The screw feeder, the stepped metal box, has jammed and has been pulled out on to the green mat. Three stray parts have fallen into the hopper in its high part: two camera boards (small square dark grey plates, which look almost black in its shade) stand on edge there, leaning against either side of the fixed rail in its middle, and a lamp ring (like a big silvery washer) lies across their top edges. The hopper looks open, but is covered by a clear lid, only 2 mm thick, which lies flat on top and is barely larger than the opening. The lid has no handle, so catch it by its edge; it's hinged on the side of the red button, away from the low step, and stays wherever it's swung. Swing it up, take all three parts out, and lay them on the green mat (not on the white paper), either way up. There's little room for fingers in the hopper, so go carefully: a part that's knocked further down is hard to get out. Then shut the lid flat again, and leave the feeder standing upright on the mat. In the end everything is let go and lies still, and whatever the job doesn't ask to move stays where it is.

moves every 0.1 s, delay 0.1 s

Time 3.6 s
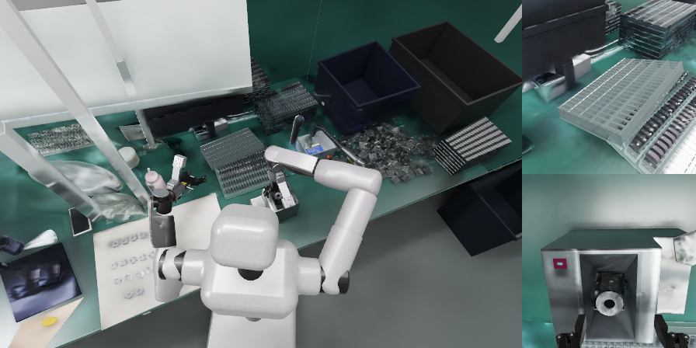C559 R520782394506600502406506466070e579690355 L430786422531556577593498463071e417779296

hold
hold
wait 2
R500502500
R500504501
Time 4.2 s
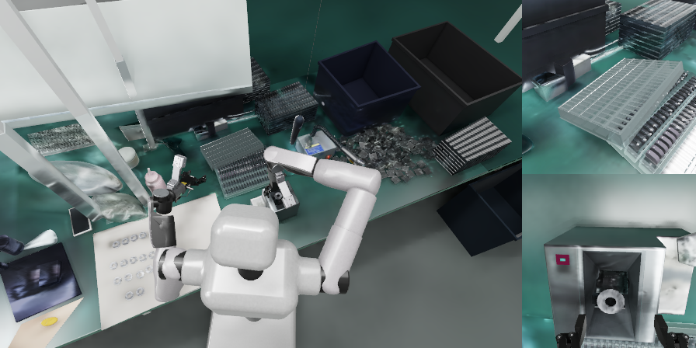C559 R520782395506600503407507464070e579689355 L430786422531556577593498463071e417779296

R501505501e493492500
R501503502e492489500
R503501505
R501503504
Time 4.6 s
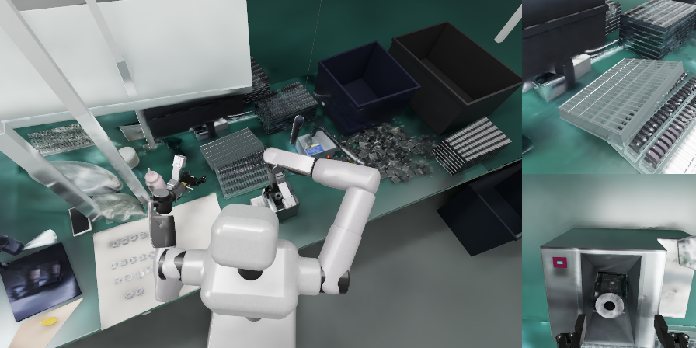C559 R520784394506600503407506463070e577687355 L430786422531556577593498463071e417779296

R501505503
R501504502
R501504502e495497501
R501505502500500500500e495497501
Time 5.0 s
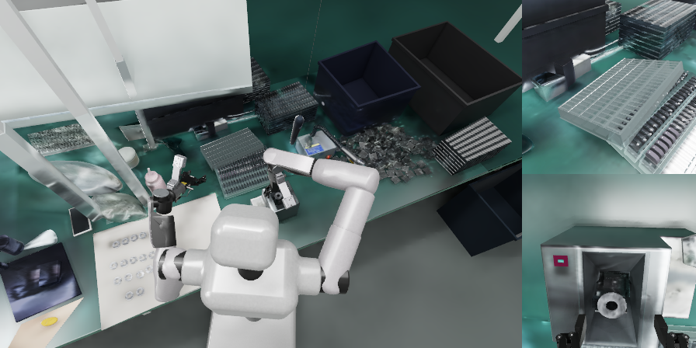C559 R520786395506600503407506464070e577688355 L430786422531556577593498463071e417779296

R502503503
R501503503
R500504502
R500505501
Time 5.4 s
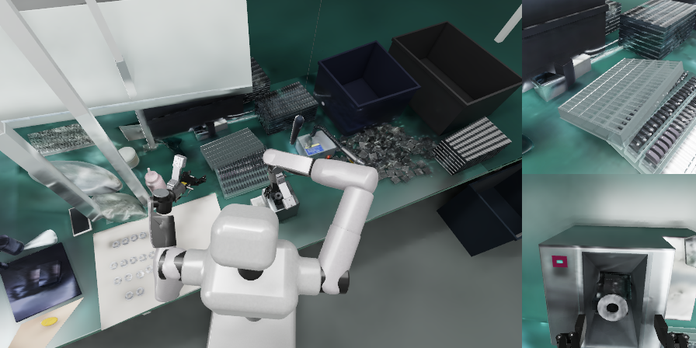C559 R520787396506600503407507463070e576687356 L430786422531556577593498463070e417779296

R500505501
R501505501
R501505501
R500500500
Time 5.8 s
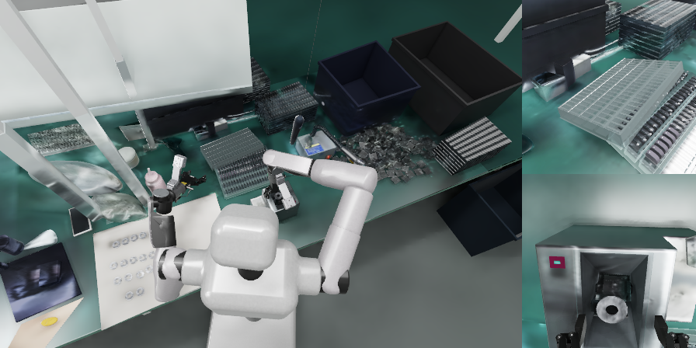C559 R520788396506600503407506463070e576688356 L430786422531556577593498463070e417779296

R500500500
R500499500
hold
hold
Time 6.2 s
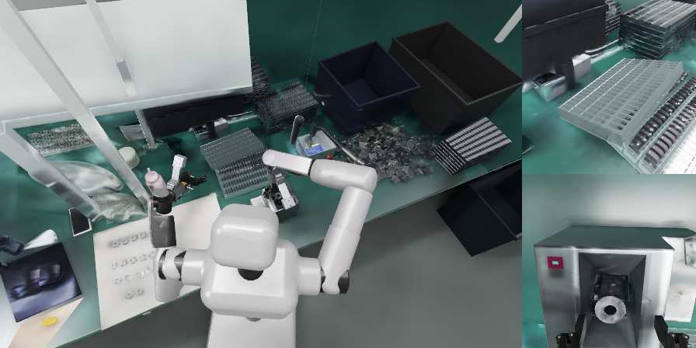C559 R520788396506600503407506463070e576688356 L430786422531556577593498463070e417779296

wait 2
R506501504
R510501506
R509502504
R505501502
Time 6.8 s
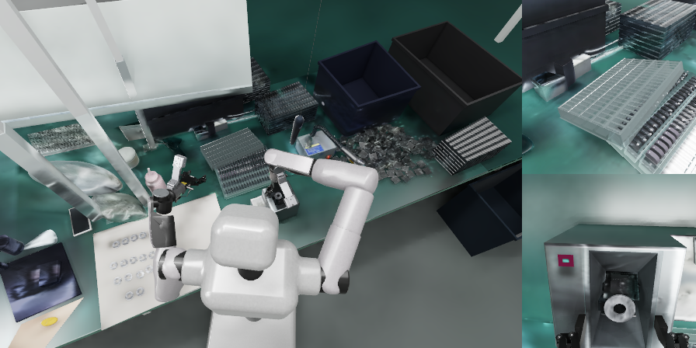C559 R522788397506600503407507463071e577688356 L430786422531556577593498463070e417779296

R504501502
R504500502
R504499502
R504498502
R504497502
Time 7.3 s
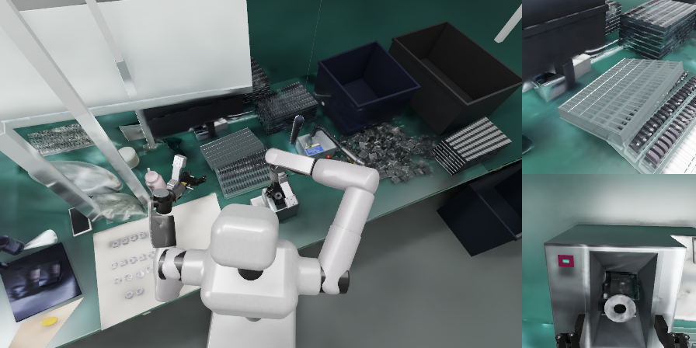C559 R522788397505600503407506463071e577688355 L430786422531556577593498463070e417779296

R504496502
R505494502
R505493502
R505492502
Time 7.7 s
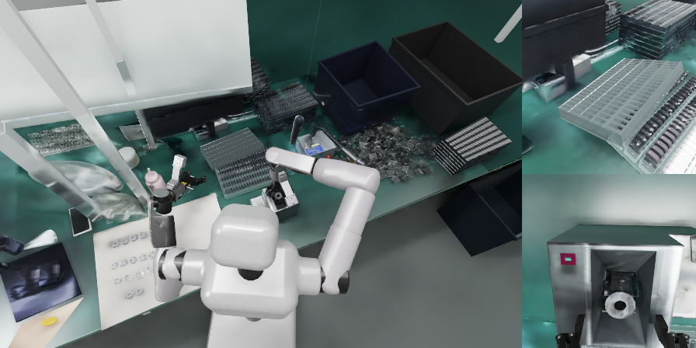C559 R522786397505600502407505464071e577687355 L430786422531556577593498463070e417779296

R506492503
R505495503
R505499502
R504500502
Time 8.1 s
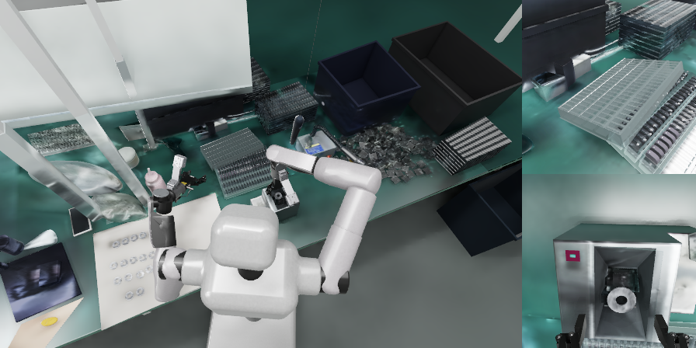C559 R523784397505600502407505463071e577686354 L430786422531556577593498463070e417779296

R504500502
R504500502
R504500502
R504500502
R504500502
R500500501
R496499499
R497507499
R499516499
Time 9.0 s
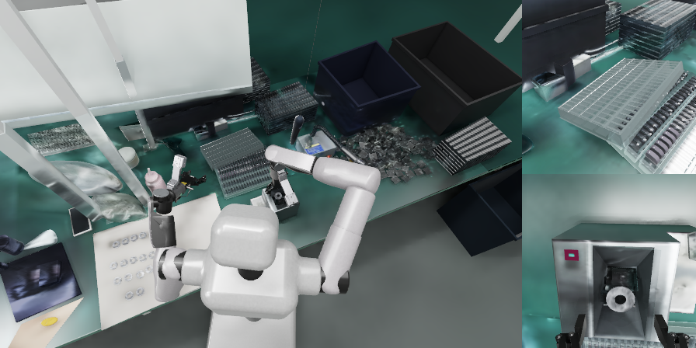C559 R522784397506600503407507464071e577686355 L430786422531556577593498463070e417779296

R502514499
R505507500
R505498502
R504494501
